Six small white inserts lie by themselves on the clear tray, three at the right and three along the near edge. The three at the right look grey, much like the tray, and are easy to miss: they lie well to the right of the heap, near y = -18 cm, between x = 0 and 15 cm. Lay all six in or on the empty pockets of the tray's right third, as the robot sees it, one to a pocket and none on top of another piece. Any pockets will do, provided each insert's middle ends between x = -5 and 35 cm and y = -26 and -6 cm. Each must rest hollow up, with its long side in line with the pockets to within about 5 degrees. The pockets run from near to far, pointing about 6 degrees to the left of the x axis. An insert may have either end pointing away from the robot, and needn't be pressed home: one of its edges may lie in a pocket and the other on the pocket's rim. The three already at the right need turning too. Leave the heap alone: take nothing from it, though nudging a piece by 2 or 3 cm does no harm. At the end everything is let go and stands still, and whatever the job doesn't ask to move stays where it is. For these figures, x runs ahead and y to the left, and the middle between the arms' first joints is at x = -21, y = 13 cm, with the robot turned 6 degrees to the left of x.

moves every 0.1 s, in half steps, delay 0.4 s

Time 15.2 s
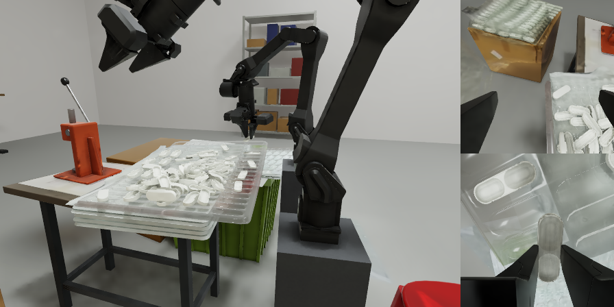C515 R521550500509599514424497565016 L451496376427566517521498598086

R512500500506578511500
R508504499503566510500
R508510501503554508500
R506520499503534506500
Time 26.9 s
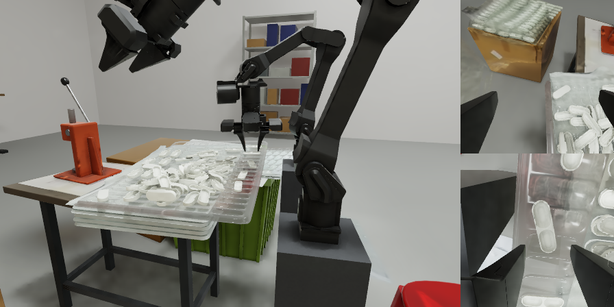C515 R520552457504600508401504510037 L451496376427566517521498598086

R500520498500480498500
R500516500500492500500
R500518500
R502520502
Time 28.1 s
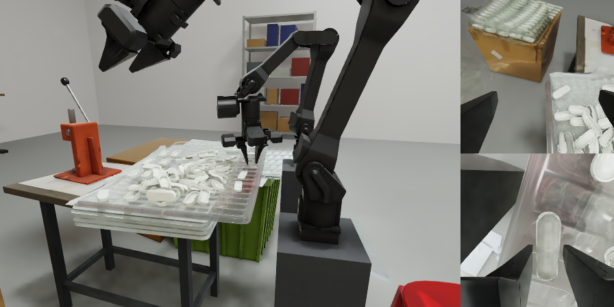C515 R520562457504600507401505489020 L451496376427566517521498598086

R500492500
R500484498
R497468496
R499456496
R500470498
R500490500
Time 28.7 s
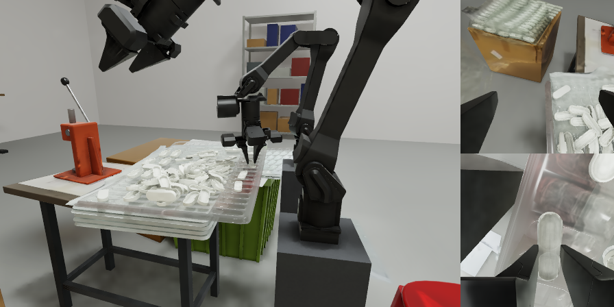C515 R520561457504600507401505488016 L451496376427566517521498598086

hold
hold
hold
R498496502500506500500
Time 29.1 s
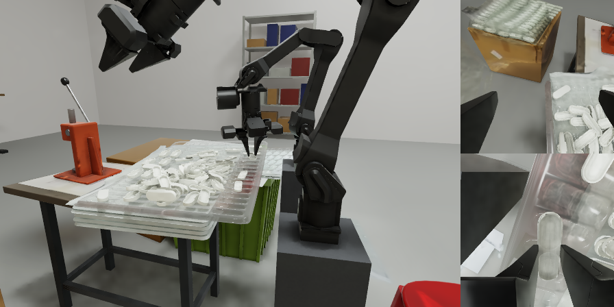C515 R520555457505600507401506488016 L451496376427566517521498598086

R497492507500510500500
R494488515500522502500
R491488522503534504500
R486492530503550504500
R481494535503560506500
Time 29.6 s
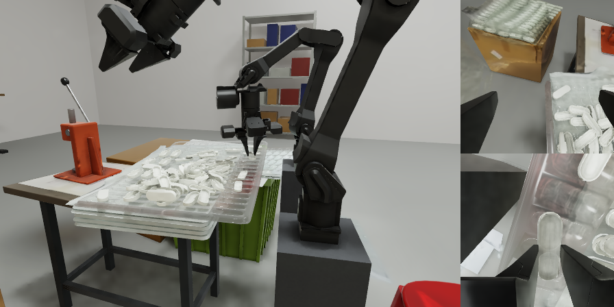C515 R520555457504600507401505490016 L451496376427566517521498598086

R480496543503568506500
R478496546503574508507
R477496548503576508500
R477496548505578507500
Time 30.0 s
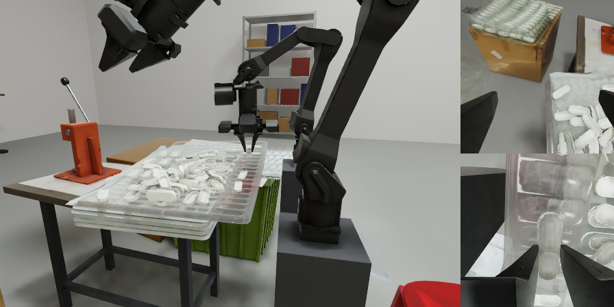C515 R518553461504600508402503517016 L451496376427566517521498598086

R477496550505578505500
R477496548503578506500
R477496548503576508500
R479496548505576507500
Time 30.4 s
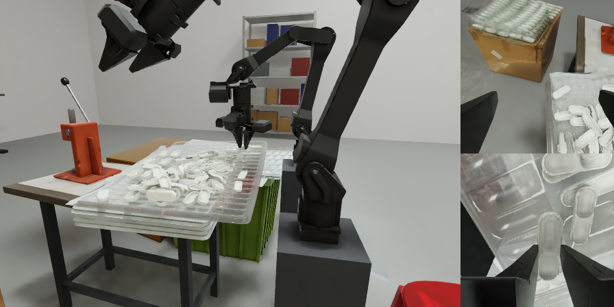C515 R512552470504600509423497564016 L451496376427566517521498598086

R480496545503572508500
R482496541503566506500
R485510535503554506500
R486522526503544506500
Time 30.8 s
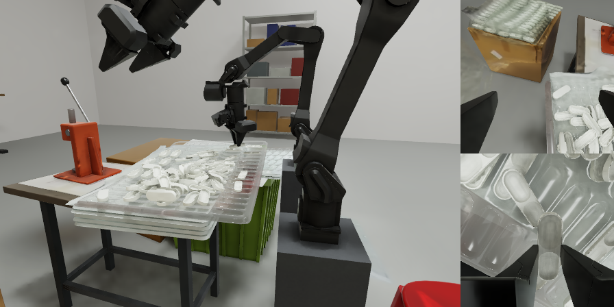C515 R507552479505599510467492594016 L451496376427566517521498598086

R492530517500528502500
R494528511500518502500
R499526504500508500500
R500522502
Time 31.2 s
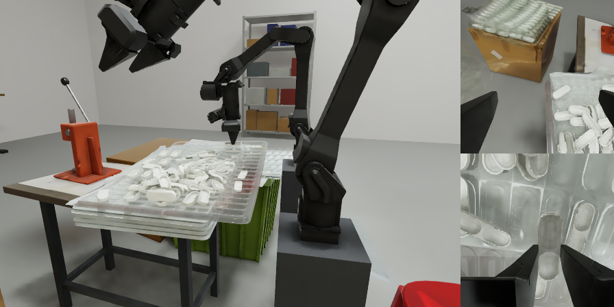C515 R503553487505599511509489599016 L451496376427566517521498598086

R500518500
R500512500
R500506500
hold
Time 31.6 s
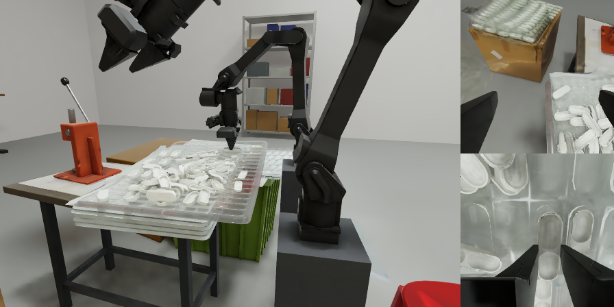C515 R502558489505599511520488597016 L451496376427566517521498598086

hold
hold
R500502500500500500514
R500502500500500500511
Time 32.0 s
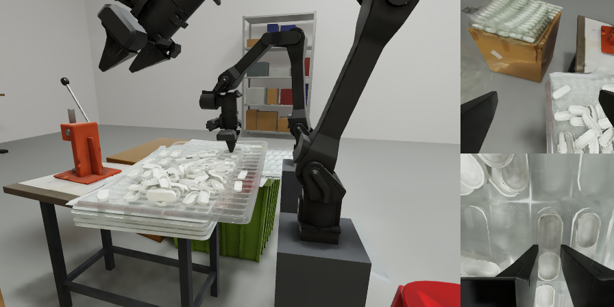C515 R502560489505599511520488597016 L451496376427566517521498598086

R500480500500500500506
R500458500
R501452492500494500514
R504458483500486500511
R505468463498470498505
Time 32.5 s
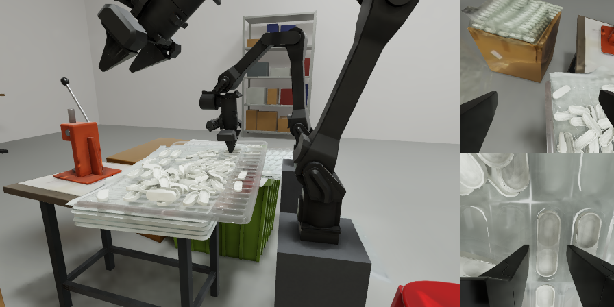C515 R501560489505599511520488597027 L451496376427566517521498598086

R506474447497456496500
R509484422495440497500
R511492409495430497500
R512502401493422495500
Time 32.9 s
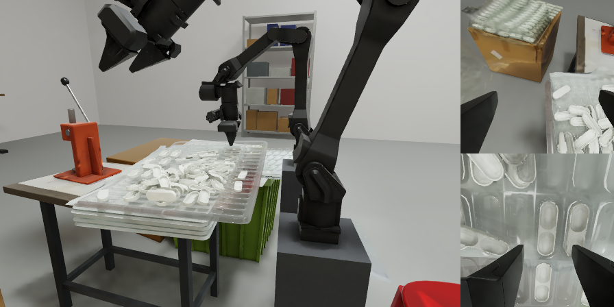C515 R502552487505599511514488598039 L451496376427566517521498598086

R512506401493420495500
R514508401495420495500
R514508401495422495500
R512506403493424497500
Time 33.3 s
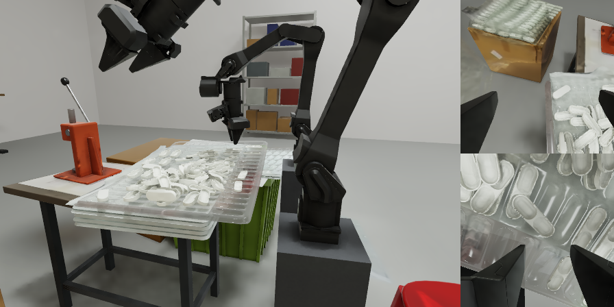C515 R504548471503599510471492595037 L451496376427566517521498598086

R512504403493424495500
R512504417495434495500
R510502432495446497500
R506502457496464499500
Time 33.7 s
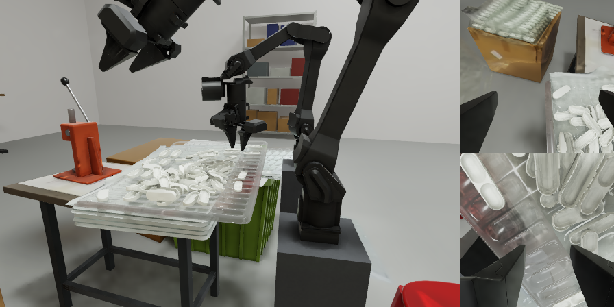C515 R508550451502600507425497566037 L451496376427566517521498598086

R502502469498476500500
R500500488500490500500
R501500496
hold
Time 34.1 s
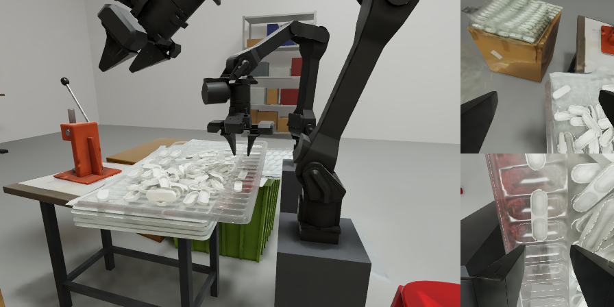C515 R511550436503600504404502529037 L451496376427566517521498598086

hold
hold
R500512500500502500500
R500524500500504500500
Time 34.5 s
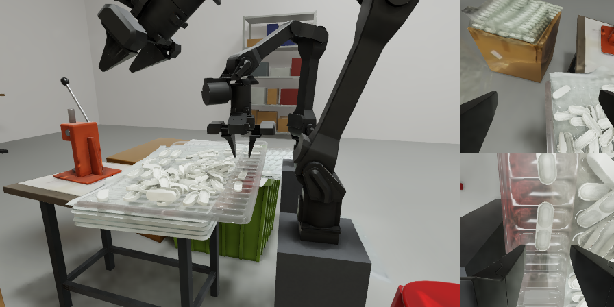C515 R511550434503600503402502522037 L451496376427566517521498598086

R500532502500506500500
R500520500
R500520500500506500500
R500524500500506500500
R502530500502506500500
